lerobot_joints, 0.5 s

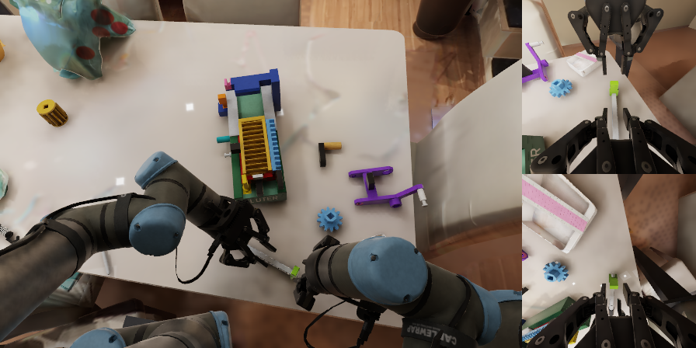R joints -11 -73 -151 -27 86 -173, 213 1 81, 11 29 -95, -94 33 0, 37. L joints -72 -83 -147 -70 57 138, 246 87 46, -26 -66 -71, -93 36 0, 34. Camera 84 12 758, 45 15 -88, 16 -98 -8
{"right_j1.pos": -11.1, "right_j2.pos": -73.1, "right_j3.pos": -151.0, "right_j4.pos": -26.9, "right_j5.pos": 86.2, "right_j6.pos": -173.0, "right_grip.pos": 42, "left_j1.pos": -71.8, "left_j2.pos": -82.7, "left_j3.pos": -147.5, "left_j4.pos": -70.2, "left_j5.pos": 57.1, "left_j6.pos": 137.7, "left_grip.pos": 38}

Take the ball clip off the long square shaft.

{"right_j1.pos": -11.2, "right_j2.pos": -77.2, "right_j3.pos": -151.9, "right_j4.pos": -22.0, "right_j5.pos": 86.3, "right_j6.pos": -173.1, "right_grip.pos": 48, "left_j1.pos": -73.7, "left_j2.pos": -84.8, "left_j3.pos": -149.0, "left_j4.pos": -65.7, "left_j5.pos": 56.2, "left_j6.pos": 135.8, "left_grip.pos": 39}
